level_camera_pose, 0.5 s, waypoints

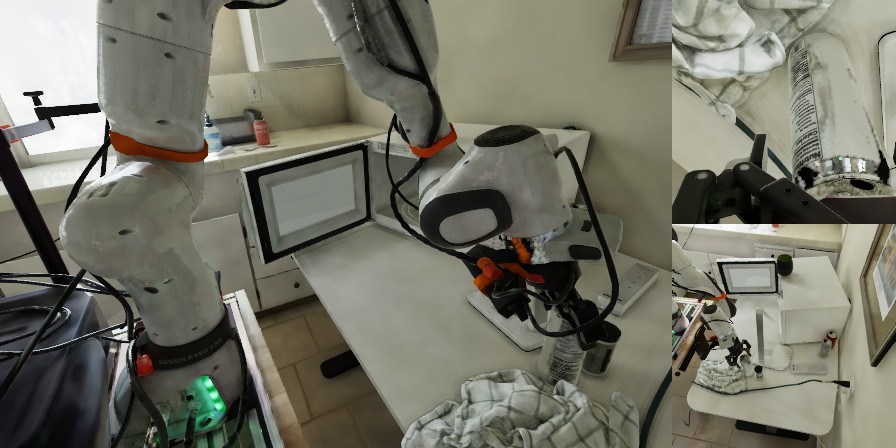R 338 401 407, 40 91 0, 0 1 100, 88. Camera 518, -4 42 91, 100 9 0
R585600352540591500500501600088

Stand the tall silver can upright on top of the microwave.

R586600352541591501500499600088
